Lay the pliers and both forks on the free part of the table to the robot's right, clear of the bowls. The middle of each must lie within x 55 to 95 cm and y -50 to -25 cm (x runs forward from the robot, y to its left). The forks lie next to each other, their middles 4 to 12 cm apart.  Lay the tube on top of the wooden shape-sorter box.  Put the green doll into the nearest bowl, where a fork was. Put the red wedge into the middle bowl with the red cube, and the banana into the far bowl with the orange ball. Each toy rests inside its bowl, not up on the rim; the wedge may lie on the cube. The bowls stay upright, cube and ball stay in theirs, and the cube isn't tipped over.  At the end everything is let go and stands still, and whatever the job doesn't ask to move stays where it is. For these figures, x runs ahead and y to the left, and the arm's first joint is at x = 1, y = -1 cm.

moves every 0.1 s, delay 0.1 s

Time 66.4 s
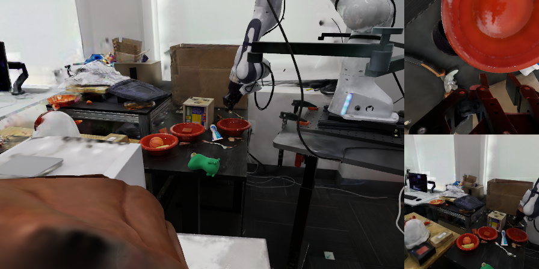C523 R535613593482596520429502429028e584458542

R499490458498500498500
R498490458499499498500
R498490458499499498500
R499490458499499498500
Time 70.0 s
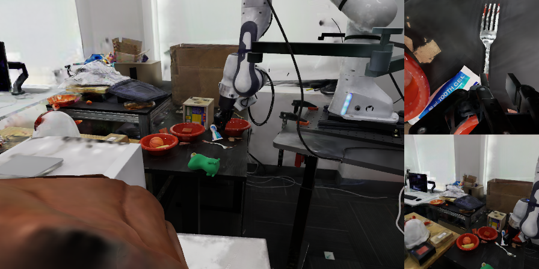C523 R522619539485598510441500419028e567458515

hold
R496514501
R492528503
R492528504
R492535504
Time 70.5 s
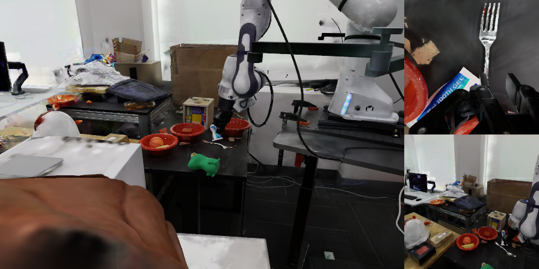C523 R521622539486599510441500419028e566460515

R493535505
R493527505
R494525505
R494521505
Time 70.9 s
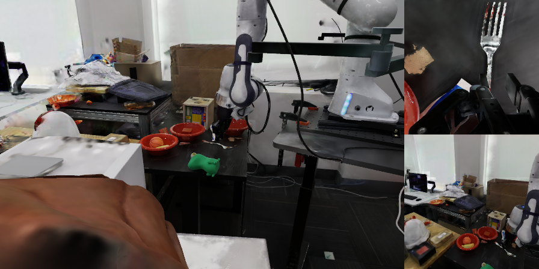C523 R520631540488599510441500419028e563468516

R494519505
R495513504
R495511504
R496509503
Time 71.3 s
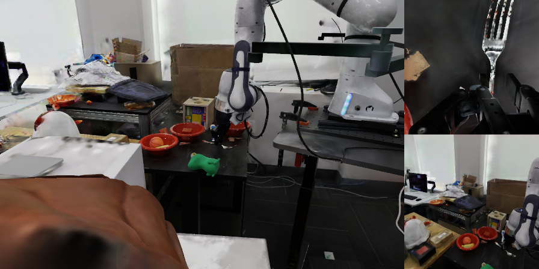C523 R520636540488599509441501419028e562473517

R496509503
R496508503
R499502502
R502497501
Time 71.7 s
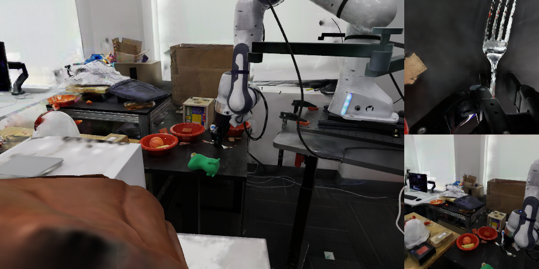C523 R519638540488599509441501419028e561476517

R502497501
R502497501
R502497501
R502497501
R503498500
R503498500
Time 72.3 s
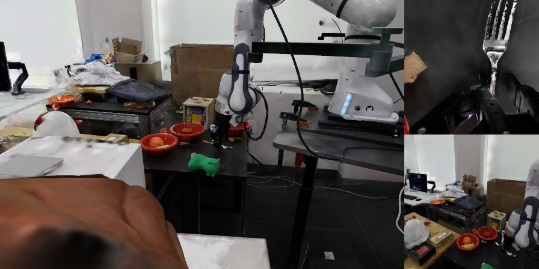C523 R519638541487599510441500419028e561476518

R502499500
R500499500
hold
hold
